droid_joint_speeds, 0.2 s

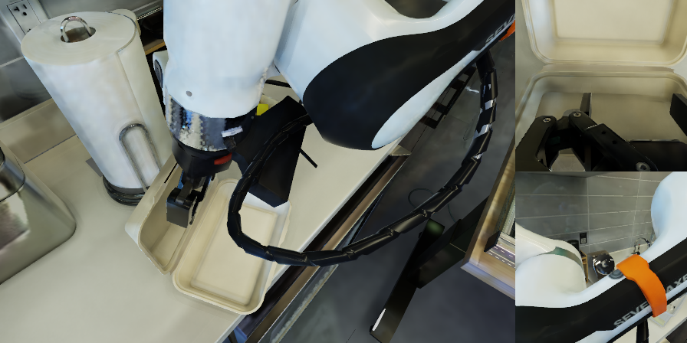R joints 29 43 30 -79 -33 127 45, 506 596 169, 21 11 -97, -38 93 2, 76. Camera 284 728 555, 38 -46 -80, -78 -63 0

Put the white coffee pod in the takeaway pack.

[-0.46, -0.51, 0.27, -0.83, 0.27, 0.14, -0.55, 0.42]
